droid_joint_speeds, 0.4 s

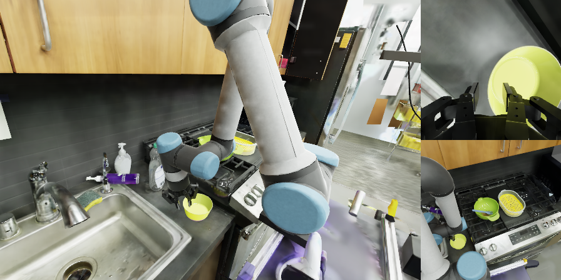R joints -174 -57 142 -170 -105 45, 343 104 183, -4 -26 -97, -63 -75 23, 32. Camera -53 525 708, 54 -74 -40, -77 -63 12

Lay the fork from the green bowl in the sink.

[-0.33, -0.78, -0.10, 0.88, 0.25, 0.21, 0.63]
